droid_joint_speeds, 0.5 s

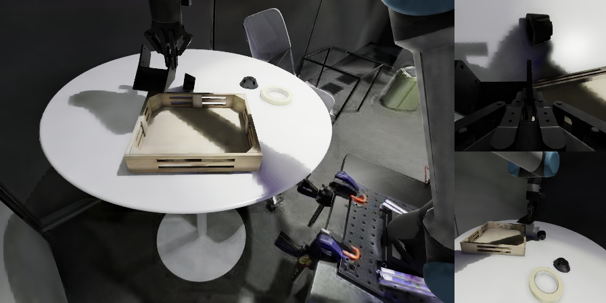R joints -193 -54 58 -94 -90 54, 753 -43 135, 0 0 -100, -93 -38 1, 6. Camera 322 431 388, 32 -65 -69, -87 -49 7

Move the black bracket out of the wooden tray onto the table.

[-0.06, 0.34, -0.35, 0.01, 0.00, 0.18, 1.00]
